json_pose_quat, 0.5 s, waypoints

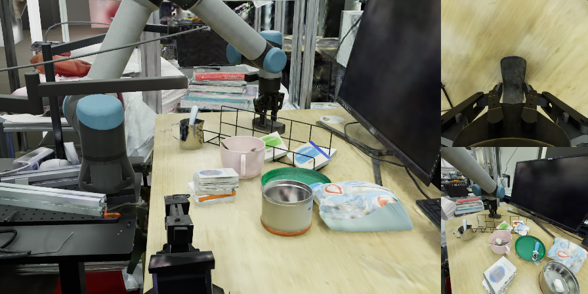R 563 307 38, 0 0 -100, 88 48 1, 43. Camera 27 -1256 586, 21 91 -37, 97 -23 0
{"arm": {"position": [0.563, 0.307, 0.038], "rotation": [0.001, 0.511, 0.859, 0.003], "gripper": 0.043}}

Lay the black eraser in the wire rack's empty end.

{"arm": {"position": [0.551, 0.300, 0.108], "rotation": [0.000, 0.514, 0.858, 0.002], "gripper": 0.003}}
